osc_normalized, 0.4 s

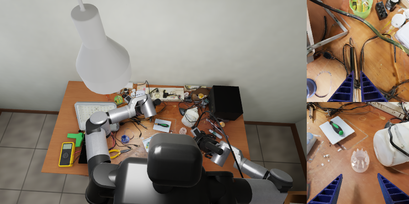R 328 -184 75, 55 50 -67, 68 -74 0, 66. L 454 188 106, 25 40 -88, 79 -61 -5, 13. Camera -20 29 1246, 44 3 -90, 6 -100 0

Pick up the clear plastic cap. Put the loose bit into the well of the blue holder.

[-0.018, -0.003, -0.043, 0.027, -0.038, -0.004, -0.29, -0.232, -0.158, -0.006, 0.023, -0.025, 0.187, 0.75]
